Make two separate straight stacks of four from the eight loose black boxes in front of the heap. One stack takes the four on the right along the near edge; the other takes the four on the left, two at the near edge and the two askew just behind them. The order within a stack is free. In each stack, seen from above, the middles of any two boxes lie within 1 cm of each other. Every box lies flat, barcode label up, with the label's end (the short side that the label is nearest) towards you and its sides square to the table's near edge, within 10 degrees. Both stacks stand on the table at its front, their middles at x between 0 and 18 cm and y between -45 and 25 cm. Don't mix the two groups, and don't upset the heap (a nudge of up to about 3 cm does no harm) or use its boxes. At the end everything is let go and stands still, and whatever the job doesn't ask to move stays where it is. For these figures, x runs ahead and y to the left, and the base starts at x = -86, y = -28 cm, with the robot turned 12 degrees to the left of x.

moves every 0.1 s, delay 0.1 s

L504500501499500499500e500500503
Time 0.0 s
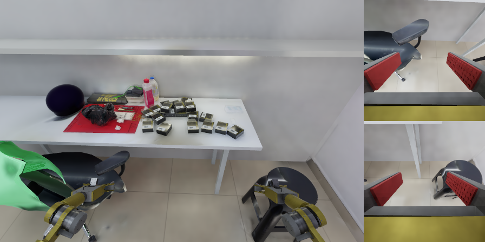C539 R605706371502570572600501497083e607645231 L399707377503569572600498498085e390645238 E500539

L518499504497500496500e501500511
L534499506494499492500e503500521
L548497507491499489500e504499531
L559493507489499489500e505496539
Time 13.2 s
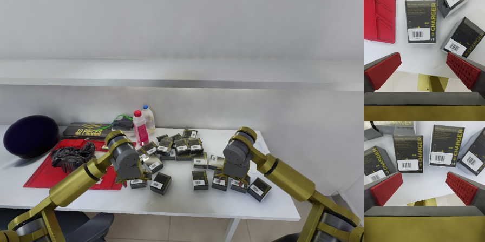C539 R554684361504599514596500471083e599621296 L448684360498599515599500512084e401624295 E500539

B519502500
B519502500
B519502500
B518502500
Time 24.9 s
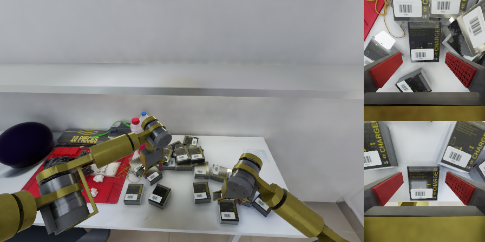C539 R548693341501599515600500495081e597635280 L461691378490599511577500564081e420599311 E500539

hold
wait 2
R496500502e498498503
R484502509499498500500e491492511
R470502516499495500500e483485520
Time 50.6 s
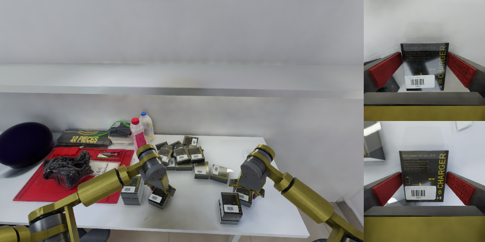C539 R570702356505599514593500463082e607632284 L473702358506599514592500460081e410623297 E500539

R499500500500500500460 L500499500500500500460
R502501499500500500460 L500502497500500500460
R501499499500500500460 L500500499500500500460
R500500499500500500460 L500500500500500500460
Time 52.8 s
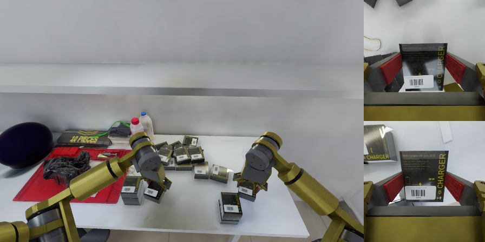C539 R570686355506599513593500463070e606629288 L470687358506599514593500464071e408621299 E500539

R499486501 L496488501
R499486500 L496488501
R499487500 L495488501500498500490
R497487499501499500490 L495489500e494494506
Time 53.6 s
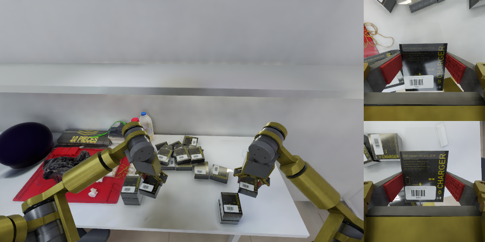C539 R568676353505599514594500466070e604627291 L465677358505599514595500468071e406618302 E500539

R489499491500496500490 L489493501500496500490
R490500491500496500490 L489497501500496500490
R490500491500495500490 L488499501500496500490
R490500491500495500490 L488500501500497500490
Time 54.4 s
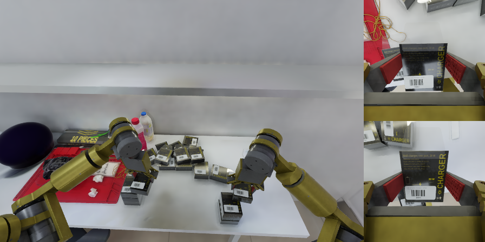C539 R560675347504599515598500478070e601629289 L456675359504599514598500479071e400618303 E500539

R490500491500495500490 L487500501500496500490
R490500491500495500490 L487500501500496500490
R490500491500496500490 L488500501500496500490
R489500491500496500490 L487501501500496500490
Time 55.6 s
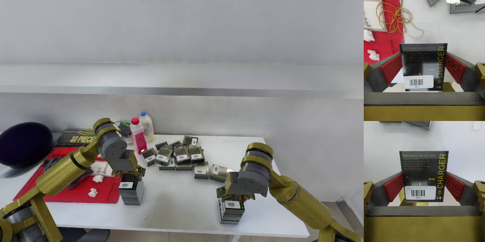C539 R547676336501599516600500495071e597631286 L441676361501599515600500495071e392621300 E500539

R500501500500500500514e494504495 L500501500500499500513
R499500499499500500512 L500500500500500500512
R500500500499499500507 L500500500500500500507
R500494500 L500494500
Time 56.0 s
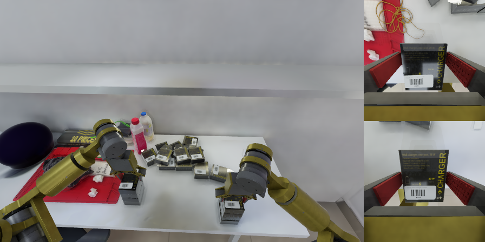C539 R548677336501599515600500495081e596632285 L441677361501599515600500495081e391621300 E500539

R500488500 L500488500
R499486500 L501486501
R499486500 L501486501
R499486501 L500486500
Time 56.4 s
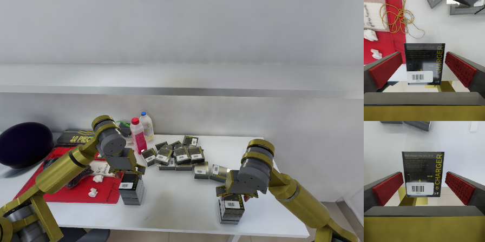C539 R548673336501599515600499496081e594631287 L440673361500599515600500495081e392620301 E500539

R499486501 L500486500
R499486500 L501486501
R499486500 L501486501
R499486501 L500486500
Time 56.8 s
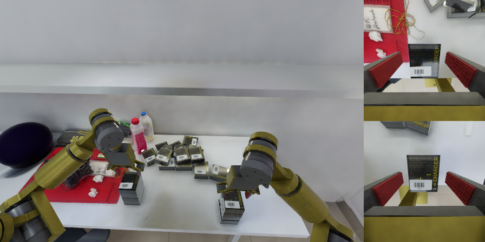C539 R548667336501599515600499496081e592629289 L440667361500599515600500495081e393617303 E500539

R500486501 L500486500
R500492500 L501492501
L501498501
hold
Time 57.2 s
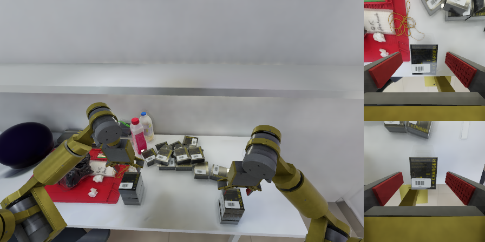C539 R548663336501599515600499496081e590627291 L441662361501599515600500495081e394616304 E500539

hold
hold
hold
hold
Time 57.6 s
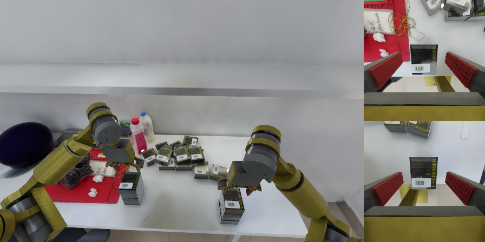C539 R548663336501599515600500496081e590627291 L441662361501599515600500495081e394616304 E500539

hold
hold
hold
hold
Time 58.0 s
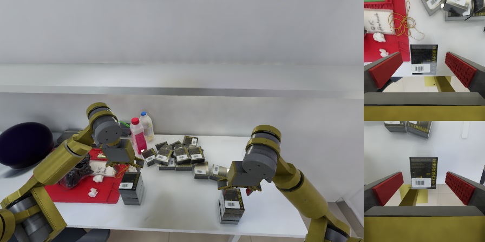C539 R548663336501599515600500496081e590627291 L441662361501599515600500495081e394616304 E500539

hold
hold
hold
hold
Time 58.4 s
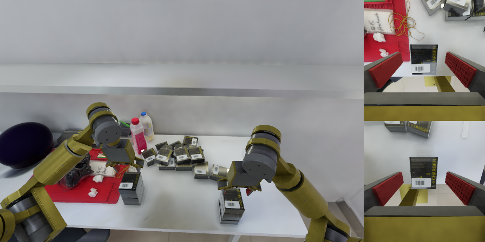C539 R548663336501599515600500496081e590627291 L441662361501599515600500495081e394616304 E500539

done
